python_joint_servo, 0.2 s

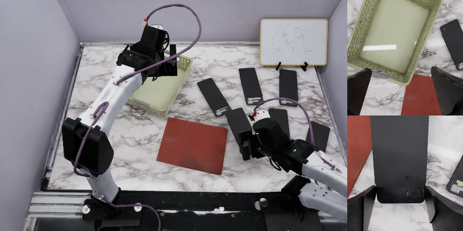R joints 37 49 25 -28 14 18, 188 -196 73, 62 17 -77, 26 -97 -1, 75. L joints -26 100 97 -43 -12 -19, 423 132 239, 71 -9 -70, -7 -100 7, 92. Camera -155 76 940, 49 0 -87, -3 -100 -2
right.servo_j([0.648, 0.846, 0.440, -0.490, 0.248, 0.308])
right.gripper.move(0.075)
left.servo_j([-0.456, 1.744, 1.698, -0.759, -0.213, -0.327])
left.gripper.move(0.092)

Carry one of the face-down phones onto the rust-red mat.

right.servo_j([0.865, 1.000, 0.580, -0.600, 0.427, 0.606])
right.gripper.move(0.062)
left.servo_j([-0.533, 1.820, 1.778, -0.891, -0.210, -0.372])
